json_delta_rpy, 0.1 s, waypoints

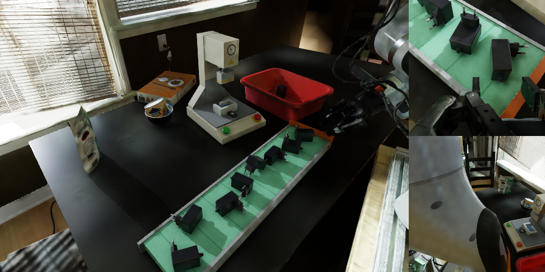R 271 -227 93, 62 40 -68, 54 -84 -1, 52. Camera 191 502 535, 51 -63 -59, -80 -60 -4

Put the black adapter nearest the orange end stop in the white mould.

{"arm": {"position": {"x": 11.6, "y": -1.2, "z": 10.3}, "rotation": {"roll": 1.1, "pitch": -2.1, "yaw": -2.2}}}
